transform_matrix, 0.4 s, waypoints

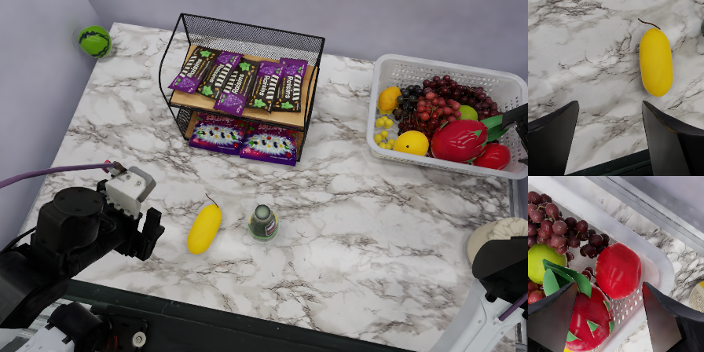R 520 -484 141, 33 -36 -88, -85 -52 -11, 68. L 226 223 150, 66 -23 -72, -33 -94 -1, 66. Camera 134 -29 779, 32 7 -94, 18 -98 -1
right matrix: 0.419 -0.847 0.327 0.520 -0.776 -0.522 -0.355 -0.484 0.471 -0.105 -0.876 0.141; gripper: 0.068
left matrix: 0.676 -0.329 0.659 0.226 -0.240 -0.944 -0.226 0.223 0.697 -0.005 -0.717 0.150; gripper: 0.066

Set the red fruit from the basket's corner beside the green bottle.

right matrix: 0.407 -0.846 0.344 0.522 -0.773 -0.520 -0.365 -0.485 0.487 -0.117 -0.865 0.147; gripper: 0.069
left matrix: 0.669 -0.349 0.656 0.227 -0.249 -0.937 -0.244 0.220 0.700 0.000 -0.714 0.153
